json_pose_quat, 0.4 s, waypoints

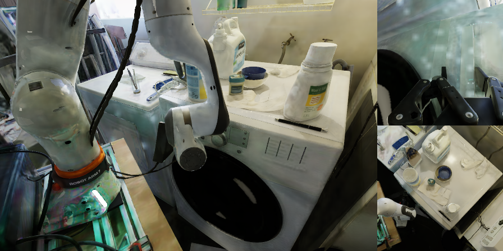R 356 104 -125, 32 85 -41, 44 25 86, 45. Camera 89 -482 354, 38 73 -57, 86 -51 -8
{"arm": {"position": [0.356, 0.104, -0.125], "rotation": [0.007, 0.282, 0.791, 0.542], "gripper": 0.045}}

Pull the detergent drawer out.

{"arm": {"position": [0.331, 0.094, -0.132], "rotation": [0.003, 0.285, 0.796, 0.534]}}
